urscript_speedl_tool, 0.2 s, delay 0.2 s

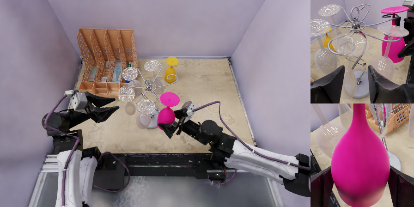R 52 625 270, -80 6 59, 59 19 78, 79. L -163 523 291, 87 -10 49, 49 0 -87, 35. Camera 856, 0 87 48, 100 0 0

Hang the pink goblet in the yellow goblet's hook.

speedl(in_tool([-0.003, -0.015, 0.010, 0.02, -0.03, -0.02]), a=5) # right
rq_move(70) # right
speedl(in_tool([0.000, 0.000, 0.000, 0.00, 0.00, 0.00]), a=5) # left
rq_move(152) # left
